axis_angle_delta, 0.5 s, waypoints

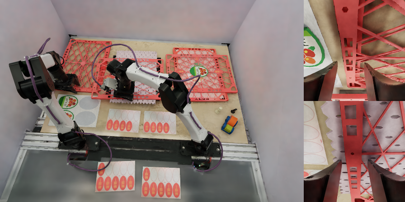R 266 74 55, -1 17 -99, 100 4 0, 47. L 316 405 20, 0 -1 -100, 100 -3 0, 48. Camera -180 -47 867, 46 0 -89, 5 -100 2

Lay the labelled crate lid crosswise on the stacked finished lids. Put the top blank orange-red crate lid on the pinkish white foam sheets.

right gripper: 0.8
left position: 0.0 0.0 0.0; rotation: 0.65 0.75 0.12 0.3; gripper: 0.8
